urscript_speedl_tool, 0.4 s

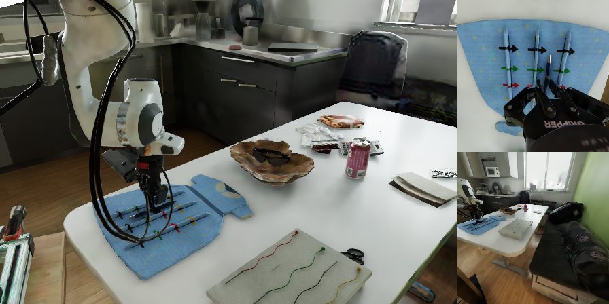R -202 545 784, -1 100 -2, -61 1 79, 30. Camera 572, 0 44 90, 100 0 0

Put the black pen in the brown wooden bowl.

speedl(in_tool([0.001, -0.001, 0.000, 0.00, -0.01, 0.00]), a=5)
rq_move(255)
